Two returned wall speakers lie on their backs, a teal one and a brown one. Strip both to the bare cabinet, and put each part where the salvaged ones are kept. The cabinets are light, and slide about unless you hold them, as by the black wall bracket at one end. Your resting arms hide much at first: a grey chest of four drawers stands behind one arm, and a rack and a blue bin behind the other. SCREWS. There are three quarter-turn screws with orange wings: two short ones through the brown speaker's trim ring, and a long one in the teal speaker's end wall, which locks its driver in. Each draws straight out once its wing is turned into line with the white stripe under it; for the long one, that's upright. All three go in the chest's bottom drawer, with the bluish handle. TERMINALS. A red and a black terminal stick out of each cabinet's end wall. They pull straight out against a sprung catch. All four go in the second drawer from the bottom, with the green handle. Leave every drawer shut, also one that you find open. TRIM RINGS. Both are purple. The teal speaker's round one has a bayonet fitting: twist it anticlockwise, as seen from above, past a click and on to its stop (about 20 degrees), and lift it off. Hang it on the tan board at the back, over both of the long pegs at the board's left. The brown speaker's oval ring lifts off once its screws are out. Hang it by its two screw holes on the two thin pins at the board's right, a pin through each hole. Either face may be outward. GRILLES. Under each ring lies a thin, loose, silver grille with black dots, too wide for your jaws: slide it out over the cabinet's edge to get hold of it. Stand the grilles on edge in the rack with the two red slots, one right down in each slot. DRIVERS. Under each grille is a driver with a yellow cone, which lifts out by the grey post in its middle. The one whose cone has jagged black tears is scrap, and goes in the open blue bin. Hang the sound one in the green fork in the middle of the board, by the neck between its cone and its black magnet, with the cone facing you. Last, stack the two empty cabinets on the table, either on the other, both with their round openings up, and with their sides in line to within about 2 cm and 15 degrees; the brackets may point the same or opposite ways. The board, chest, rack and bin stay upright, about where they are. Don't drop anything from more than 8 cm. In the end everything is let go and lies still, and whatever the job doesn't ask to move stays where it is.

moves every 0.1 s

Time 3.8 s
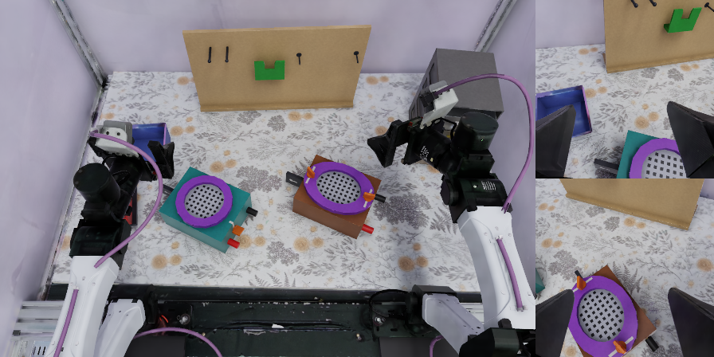C560 R557672377448527581586516549088 L434672373517505598598493484088

R507501498501503499462
R514503495502506499462
R529506489505512498473
R542505484508517497500
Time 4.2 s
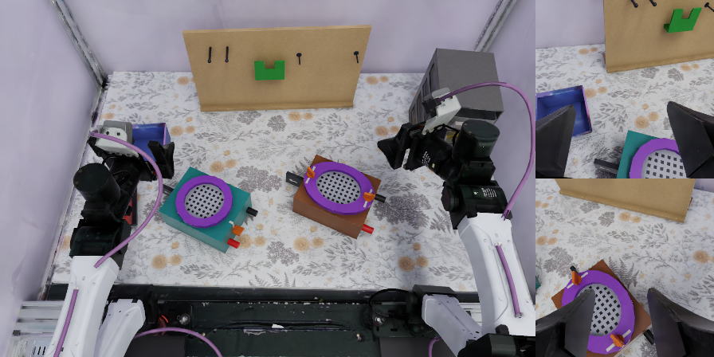C560 R561676375453528584588516544050 L434672373517505598598493484088

R555504481511521495500
R561502480513523494500
R564503480514524493500
R563505479514524492500
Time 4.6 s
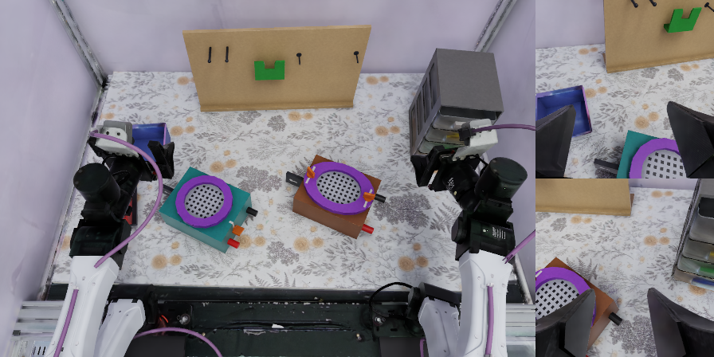C560 R581680367479521596598510519050 L434672373517505598598493484088

R559504480513522491500
R555502480513520491500
R546500484511516492500
R539499487509513492500
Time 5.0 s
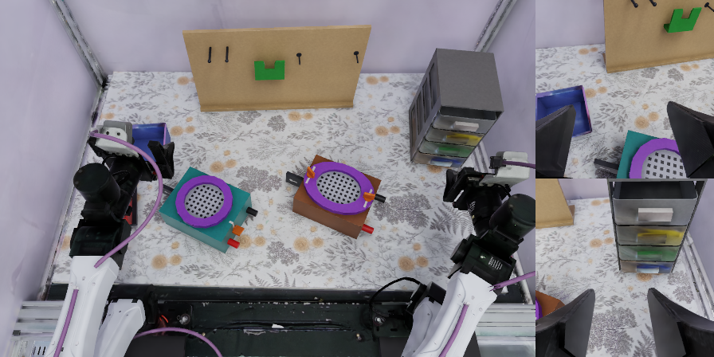C560 R599684360506512599600504494050 L434672373517505598598493484088

R526498491507508494500
R519497494506505494500
R509494497505502495500
R503493500504499495500
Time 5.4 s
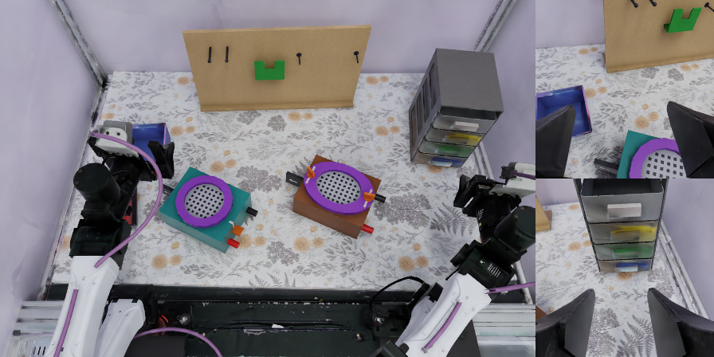C560 R605686358514509599599503486050 L434672373517505598598493484088

R500491501503498496500
R500492501503498496500
R501493500502499497500
R501494500502499497500
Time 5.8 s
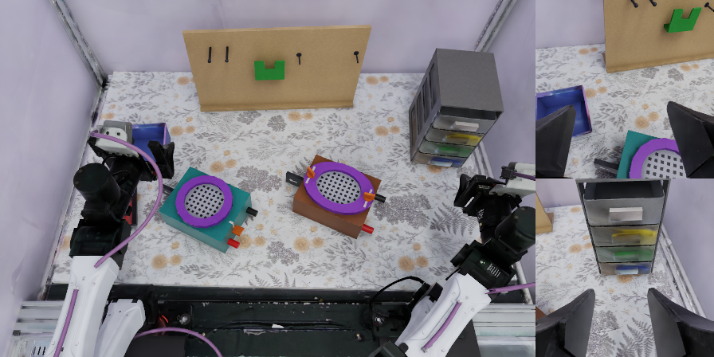C560 R605685358513508599599502487050 L434672373517505598598493484088

R501495500502499497500
R500496501
R500498501
hold
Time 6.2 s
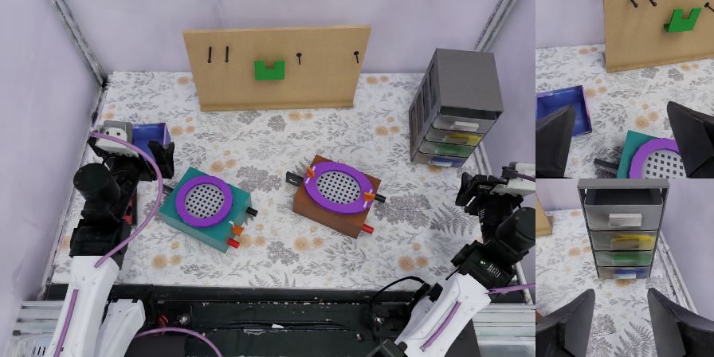C560 R605683358512505599599500488050 L434672373517505598598493484088

hold
R500502500
R499502500
R500502500
R500502500
R500502500
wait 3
R503506503499502499524
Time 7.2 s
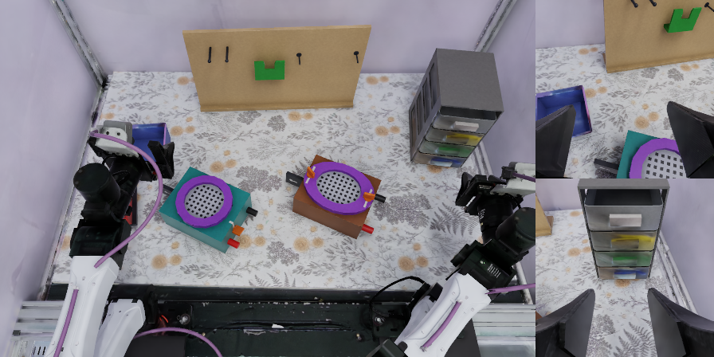C560 R605683358512505599599499488053 L434672373517505598598493484088

R506512507499503498524
R508527516497503498517
R511537523496503498500
R513545528495503497500
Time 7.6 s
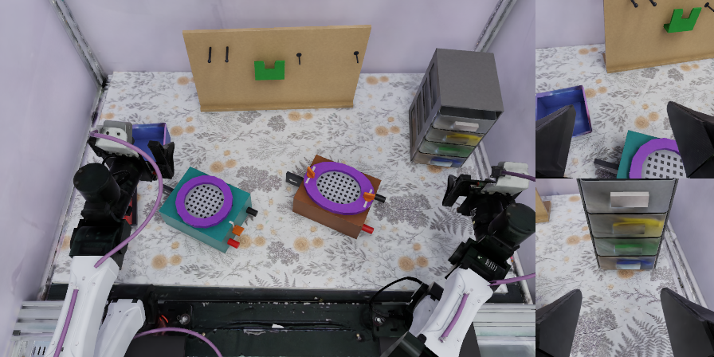C560 R605695363510513599599502489074 L434672373517505598598493484088

R514544530496503496500
R515538529498504494500
R515530529501504493500
R515526529502503493500
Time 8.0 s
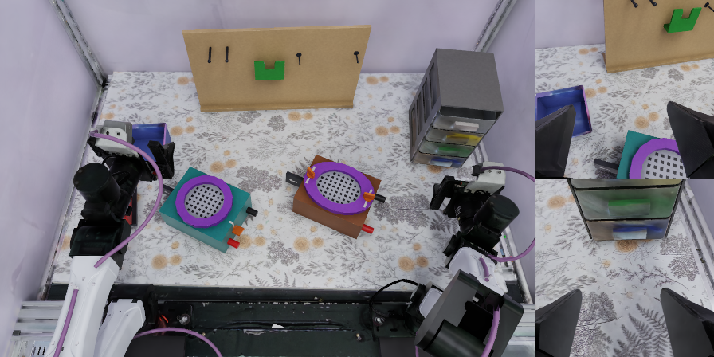C560 R607718370510528595599504489074 L434672373517505598598493484088

R515523531503503492500
R514527532502502493500
R513530532501502494500
R513519536502502495500
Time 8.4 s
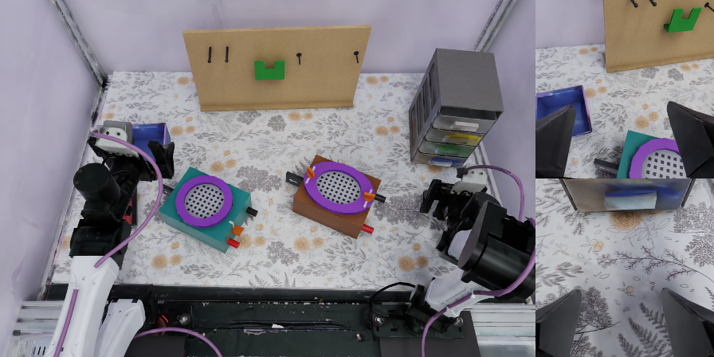C560 R607737375509540591599506488074 L434672373517505598598493484088

R515506542504501494500
R516486544508501493500
R513486537507502495500
R509487524505502496500
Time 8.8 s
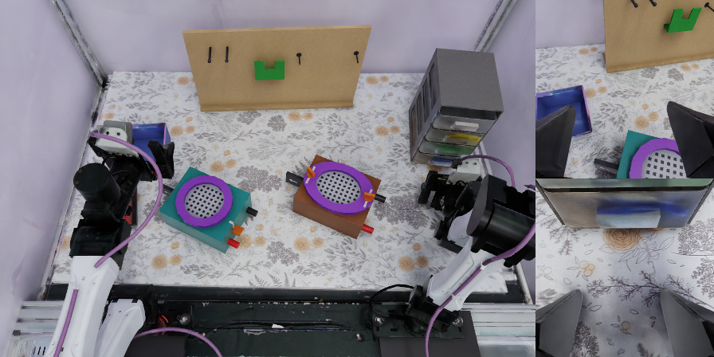C560 R609740384509539592599502489074 L434672373517505598598493484088

R508487517505502497500
R507487513505502498500
R507487512505502498500
R507487512505502498500
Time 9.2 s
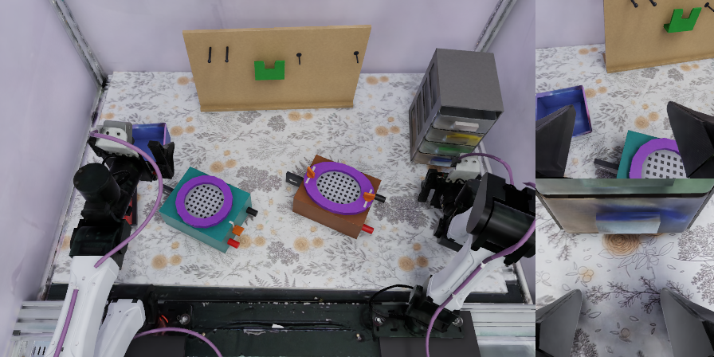C560 R609740385510538592599501489074 L434672373517505598598493484088

R506487512505501498500
R505488511504501498500
R503492507503501499500
R501496503
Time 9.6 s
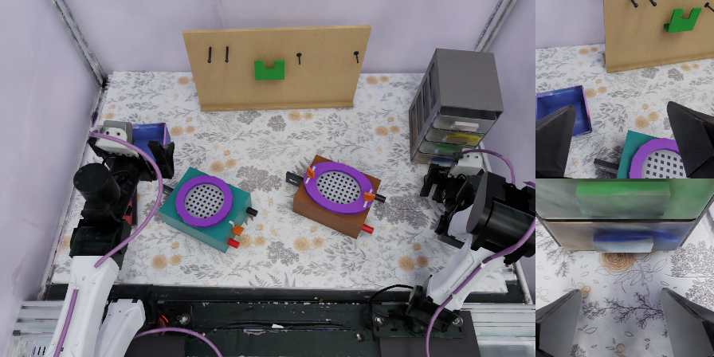C560 R611737388511534593599500488074 L434672373517505598598493484088

hold
hold
hold
R500499506
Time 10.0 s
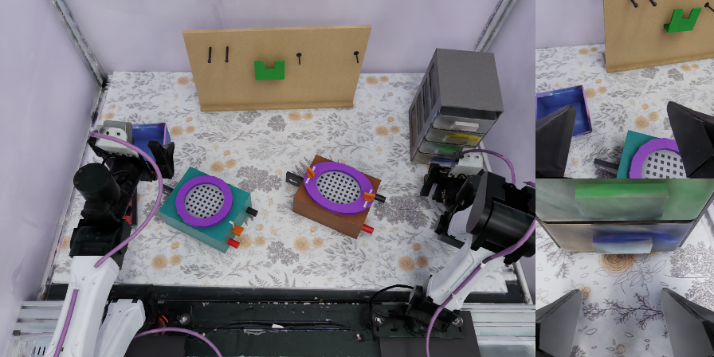C560 R611736388512534593599500488074 L434672373517505598598493484088

R502498513499501501500
R503497522
R503499525498501501500
R502506521497501502500
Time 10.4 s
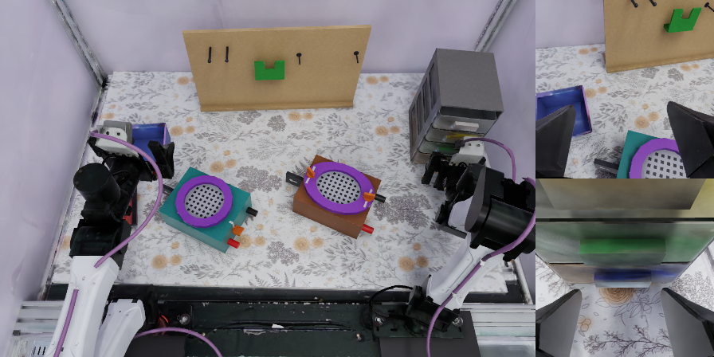C560 R612732396512530595599499488074 L434672373517505598598493484088

R501510515496501502500
R501512506495501502500
R500510501495500502500
R500508498496500501500
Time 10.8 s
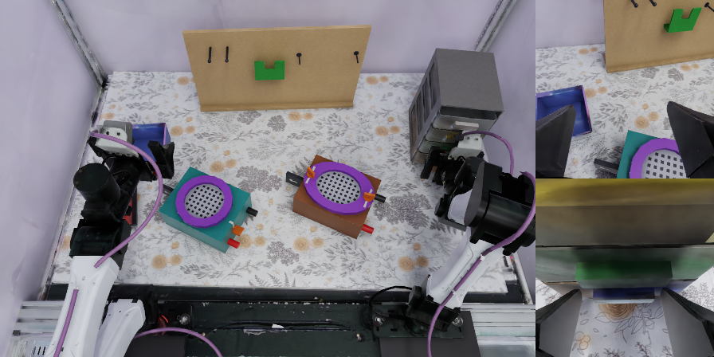C560 R612733399512532594599500487074 L434672373517505598598493484088

R499507498497500501500
R499506498
R499506498
R499506498
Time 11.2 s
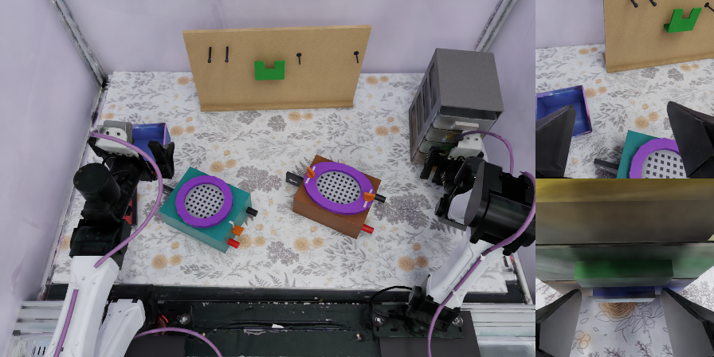C560 R612734399512533594599500487074 L434673373517505598598493484088

R499505498
R500503499
hold
hold
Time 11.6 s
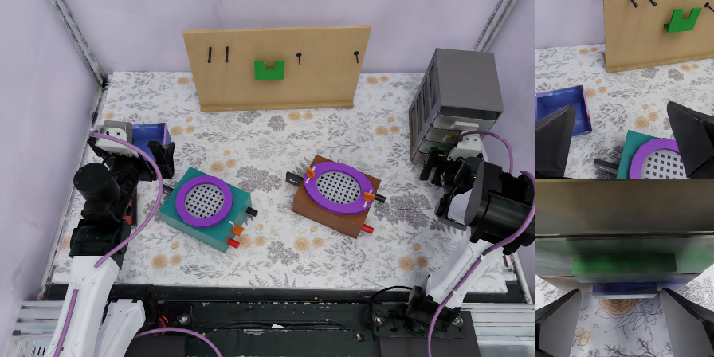C560 R612735399512535593599501487074 L434673373517505598598493484088

hold
R500500500500500500469
R500499500500500500469
R500499500500500500478
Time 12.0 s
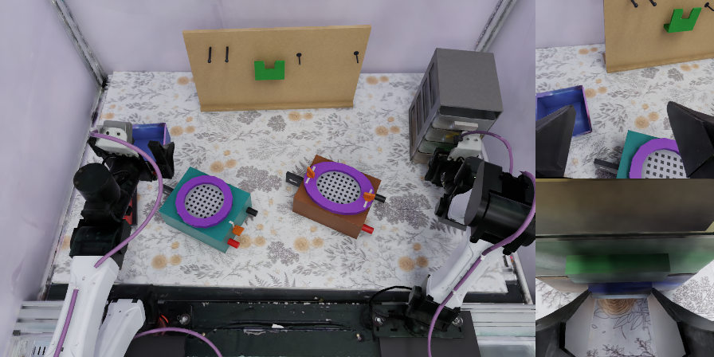C560 R612735399513535593599500486050 L434673373517505598598493484088

R499500500500499500494
R499500500500499500494
R499500500500499500494
R497500491500499500504
R495500481
R492501463498498500500
R488502448497498501500
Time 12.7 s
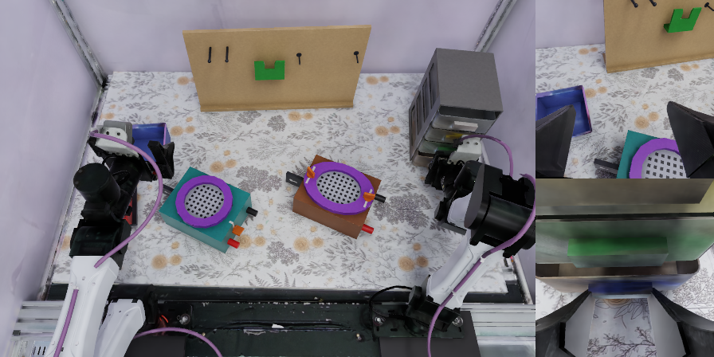C560 R611735394513535593599500486050 L434673373517505598598493484088

R486503439495497501500
R486504438495497501500
R487504440495497501500
R487504442495498502500
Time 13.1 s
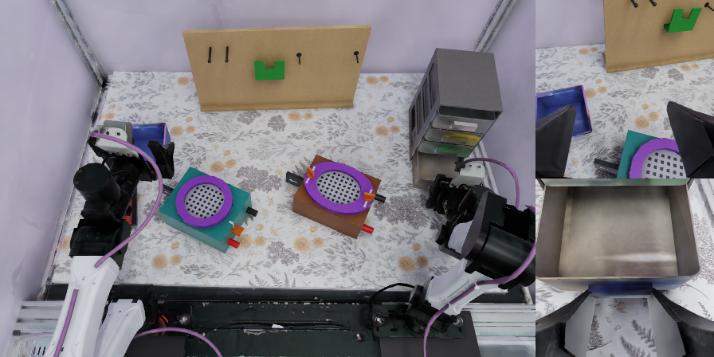C560 R609735377513539591599500486050 L434673373517505598598493484088

R490502453497498501500
R493501464498499501500
R495501479
R496502488
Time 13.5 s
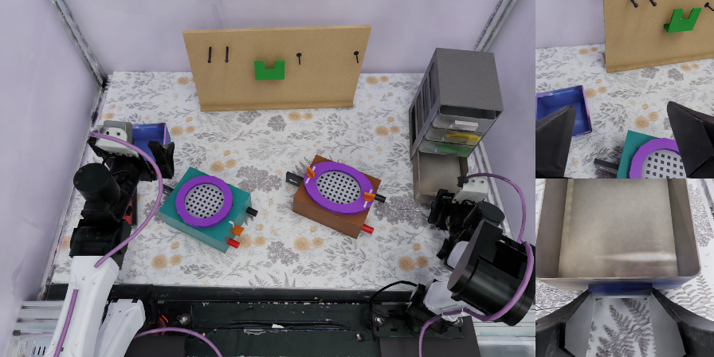C560 R608735367512541590599500487050 L434673373517505598598493484088

R496503492500500500521
R497502493501500500521
R497501494501500500517
R497501494
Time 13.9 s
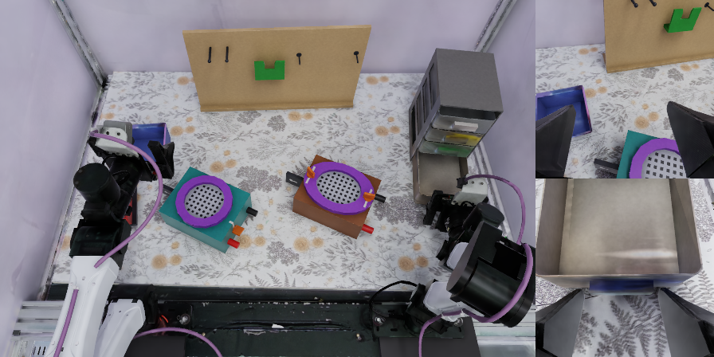C560 R607736366512542590599500487070 L434673373517505598598493484088

R498500496
R499498498
hold
hold
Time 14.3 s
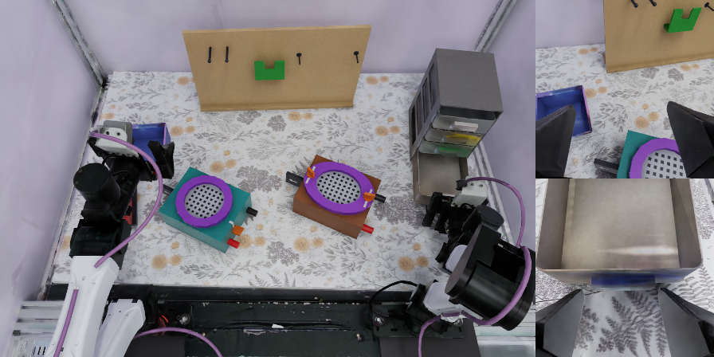C560 R607735365512541591599500487070 L434673373517505598598493484088

hold
hold
R500502499
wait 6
R497498495497500502500
R494495490495499504500
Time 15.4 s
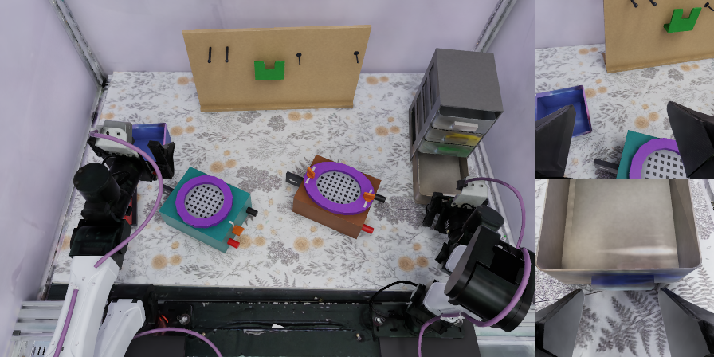C560 R607735365512541590599500487070 L434673373517505598598493483088

R493485488494499504500
R493477490494499504500
R490474496492498506462
R488473500489498507462
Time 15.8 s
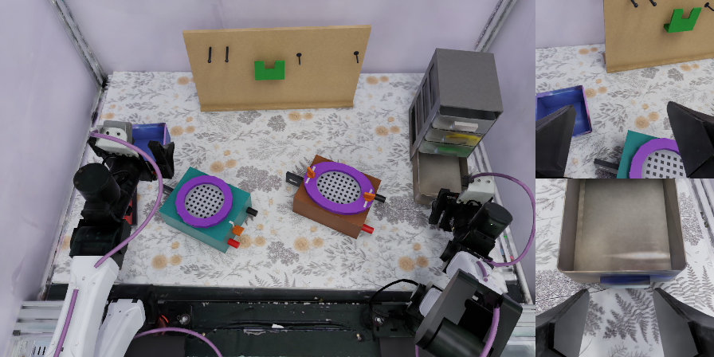C560 R606725364512541591599501487047 L434673373517505598598493483088

R476477505483496510472
R467478510478494511500
R453484513472492509500
R445490514468492507500
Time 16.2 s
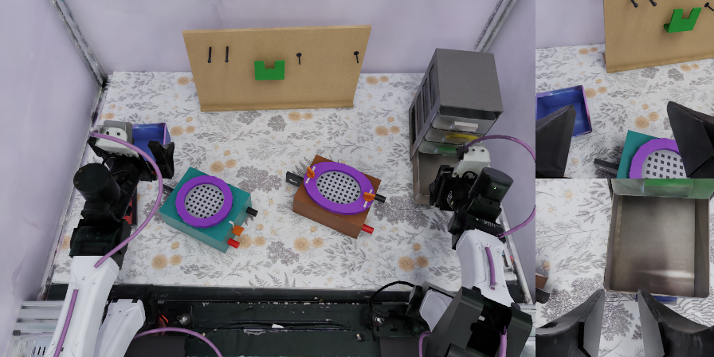C560 R595714371498553585600506499032 L434673373517505598598493483088

R437498512464491506500
R437499509462492504500
R439497507463493501500
R440495504464492498500
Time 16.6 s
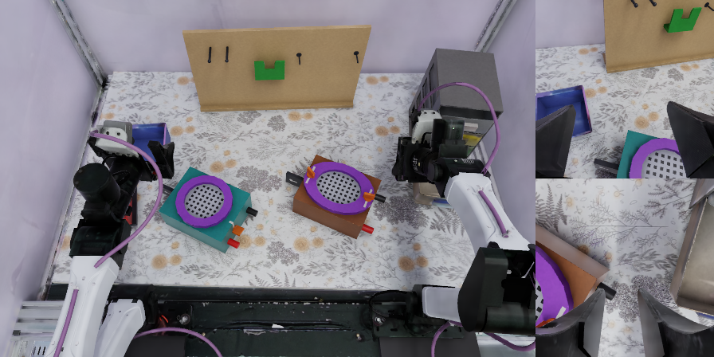C560 R572711379482576563598512513032 L434673373517505598598493483088

R439496499465492494500
R440498494465491491500
R440500487466490487500
R441500482467489485500
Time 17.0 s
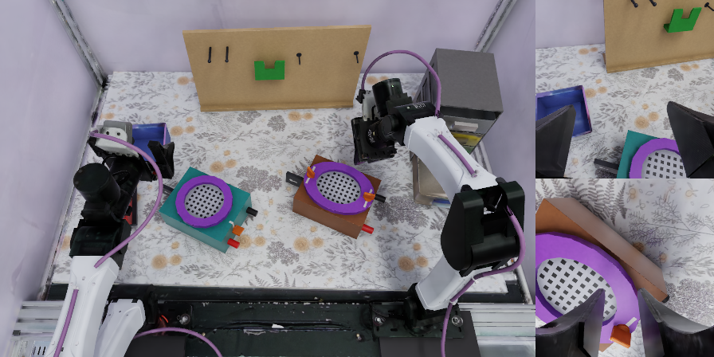C560 R549710384479591536596512525032 L434673373517505598598493483088

R443501477469488482500
R446501475470488480500
R455502474474489480500
R464501475477490480500
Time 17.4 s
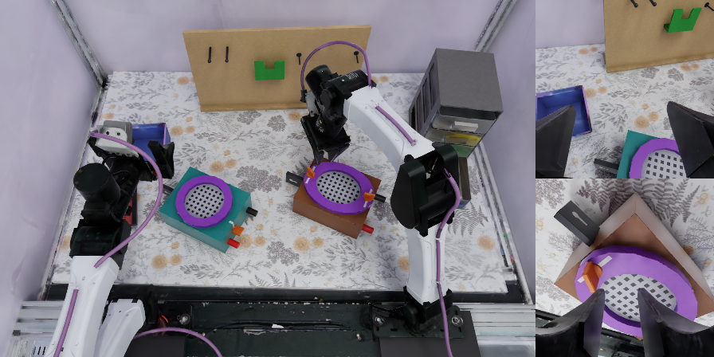C560 R526712384486598512592508538032 L434673373517505598598493483088

R478500478483493483500
R487497483488495487500
R501496483491498489500
R509494484493500491500
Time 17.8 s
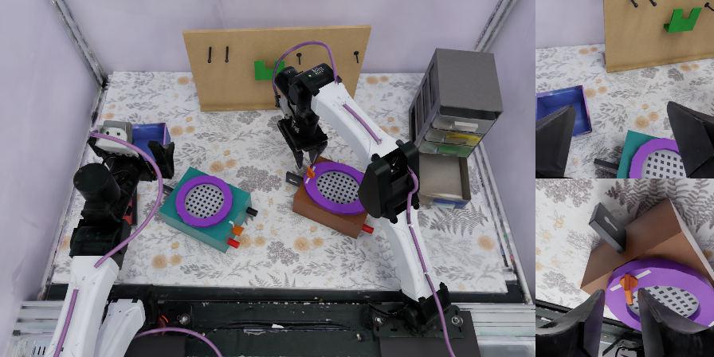C560 R517713383492600504590505543032 L434673373517505598598493483088

R512494485495500492500
R511494488496500493500
R510495490497500494500
R509495491498500494500
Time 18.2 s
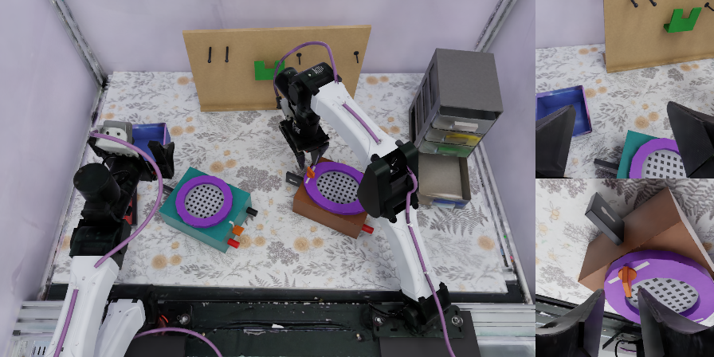C560 R519712382495600502590504543032 L434673373517505598598493483088

R508496492498500494500
R506497494498500496500
R503498496
R501501497
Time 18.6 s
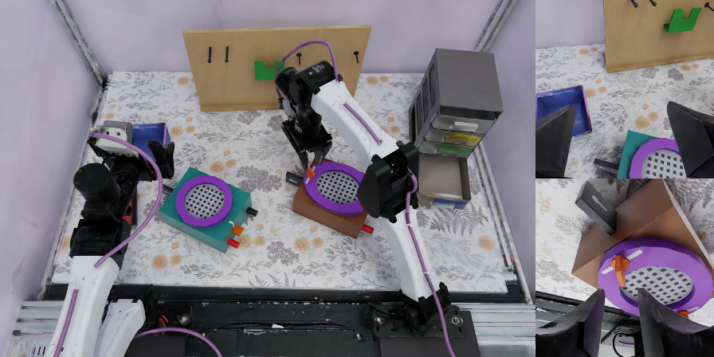C560 R521711380499600501590501543032 L434673373517505598598493483088

R499503498
R498502499
R498502500
hold
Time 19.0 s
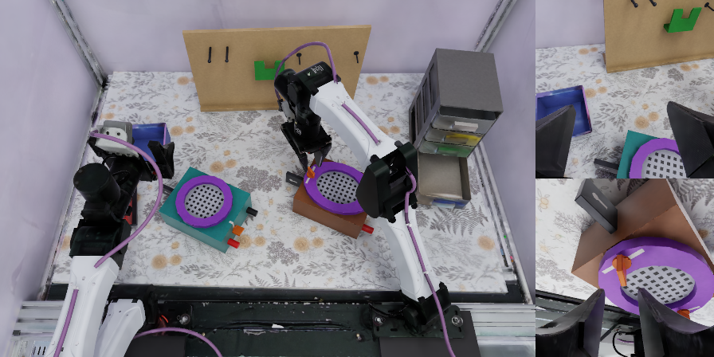C560 R521711380499600500590501543032 L434673373517505598598493483088

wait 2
R499503501501494501500
R499507502502487501500
R500512499501483500500
R501512496501481500500
R500509498502485502487
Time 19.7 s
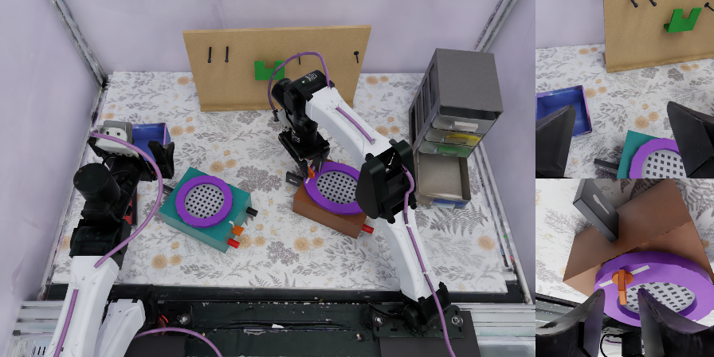C560 R521718378502600496585501553030 L434673373517505598598493483088

R500506501504490503487
R500496504506493504490
R499494504505496504500
R498493503504496503500
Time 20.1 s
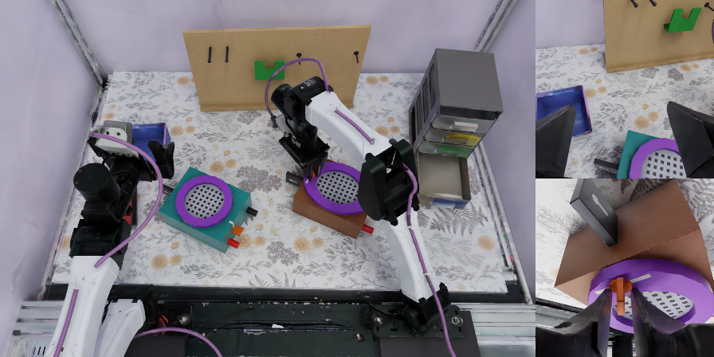C560 R522720378503600497582500557019 L434673373517505598598493483088

R498493502503497503500
R498493502503497503500
R498493502503497503500
R498493502503497503500
